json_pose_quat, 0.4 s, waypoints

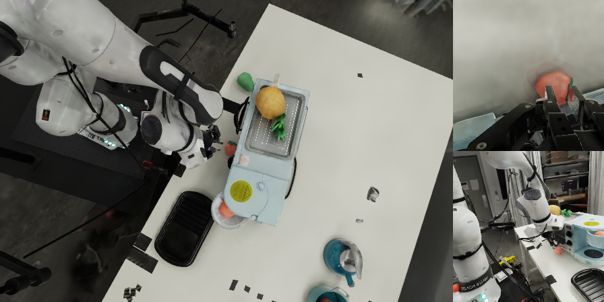R 401 27 80, 38 23 -90, 10 95 29, 21. Camera 497 -180 947, -7 22 -97, 96 29 0
{"arm": {"position": [0.401, 0.027, 0.080], "rotation": [0.185, 0.075, 0.971, 0.135], "gripper": 0.021}}

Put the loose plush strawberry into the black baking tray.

{"arm": {"position": [0.419, 0.033, 0.072], "rotation": [0.196, 0.130, 0.964, 0.125], "gripper": 0.078}}
